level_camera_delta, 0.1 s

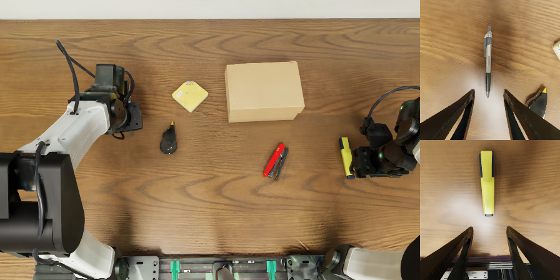R 390 715 173, 0 100 1, 100 0 2, 51. L -222 738 311, -5 96 29, 99 0 17, 47. Camera 789, 0 94 33, 100 0 0

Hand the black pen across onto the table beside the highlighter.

R500500500500500500501 L497526494499501500499
